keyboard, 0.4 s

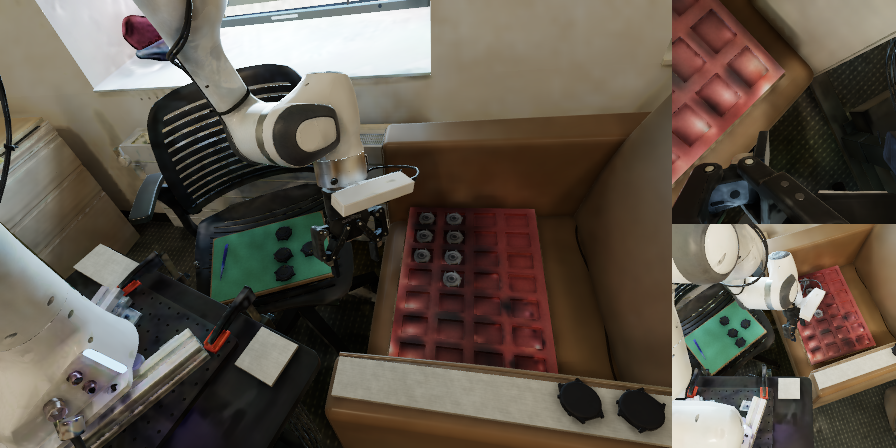R -72 584 456, -1 92 -40, -83 -23 -51, 83. Camera 545, -13 71 70, 98 19 0

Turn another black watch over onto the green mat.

> d35 r13 s31 k6 e2 l5 x1
